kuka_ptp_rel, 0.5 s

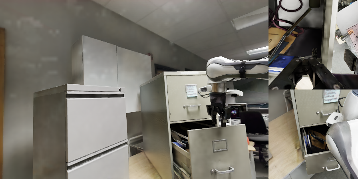R joints 2 -37 -30 -111 -19 83 -85, 275 -284 444, 7 -5 -100, -85 52 -8, 55. Camera 56 522 591, 73 -68 8, -68 -73 -5

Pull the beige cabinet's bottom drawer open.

PTP_REL {A1 -1.69, A2 -6.10, A3 2.03, A4 -5.30, A5 -0.93, A6 -1.65, A7 1.34}
GRIP(55.6)
